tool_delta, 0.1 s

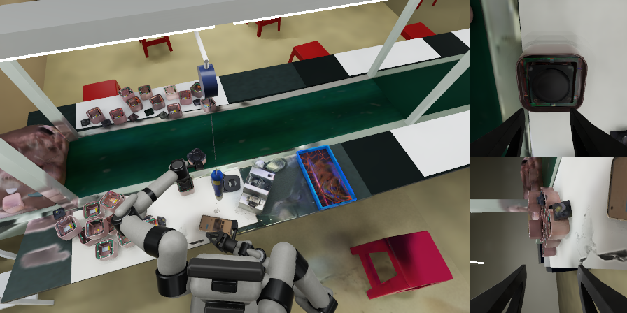R -98 1199 295, -89 20 41, 20 98 -3, 47. L -244 1189 580, -1 100 0, 31 0 -95, 41. Camera 1304, 1 86 51, 100 -2 0

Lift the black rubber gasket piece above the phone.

R500500500500500500501 L508500503500502502501
